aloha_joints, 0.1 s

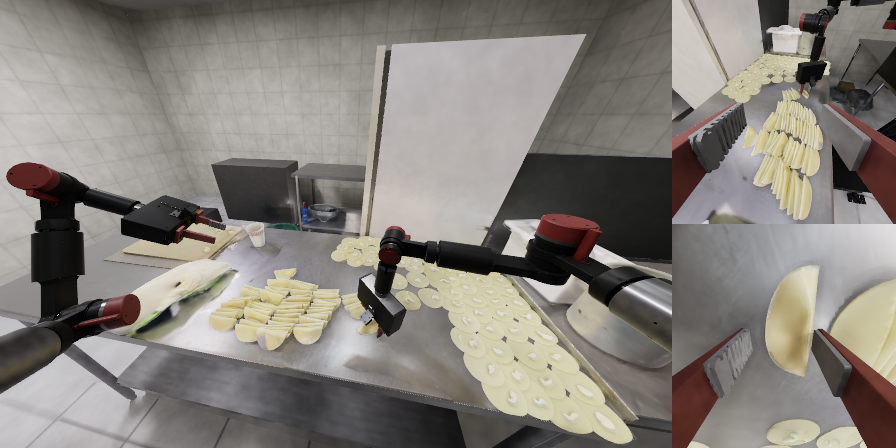R joints -5 87 -3 -70 85 83 -53, 451 -117 14, 4 2 -100, 86 50 4, 50. L joints -148 -69 81 -82 -87 117 42, 531 331 308, 11 -89 -43, -99 -13 1, 60. Torso joints 650. Base. Camera 100 2 583, 87 0 -50, 0 -100 0
[-2.577, -1.210, 1.416, -1.439, -1.516, 2.036, 0.730, 0.86, -0.088, 1.525, -0.052, -1.217, 1.477, 1.455, -0.920, 0.71, 0.650, 0.000, 0.000, 0.000]

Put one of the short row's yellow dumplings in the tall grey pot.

[-2.577, -1.210, 1.416, -1.439, -1.516, 2.036, 0.730, 0.86, -0.096, 1.539, -0.051, -1.189, 1.476, 1.455, -0.935, 0.62, 0.650, 0.000, 0.000, 0.000]
